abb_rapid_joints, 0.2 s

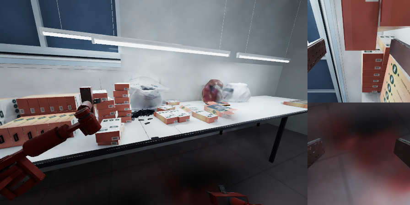R joints 113 -77 -86 -77 17 54 -8, 610 -399 -334, 73 1 -68, 1 -100 -1, 94. L joints -1 77 -23 -78 4 89 23, 734 391 255, 91 42 0, 0 0 -100, 85. Torso joints 320. Base. Camera 91 1 383, 97 0 -23, 0 -100 1
T_ROB_R: MoveAbsJ [113.4,-77.5,-86.5,-76.5,16.8,54.0,-8.3], vmax, fine, tool0;
T_ROB_R: g_MoveTo 94.0;
T_ROB_L: MoveAbsJ [-0.7,76.9,-23.2,-78.0,4.1,89.1,23.2], vmax, fine, tool0;
T_ROB_L: g_MoveTo 84.6;
Set_torso [320.1];
Set_base [0.0,0.0,0.0];

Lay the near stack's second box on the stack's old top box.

T_ROB_L: MoveAbsJ [-0.8,76.7,-22.9,-75.6,4.0,86.6,22.9], vmax, fine, tool0;
T_ROB_L: g_MoveTo 78.3;
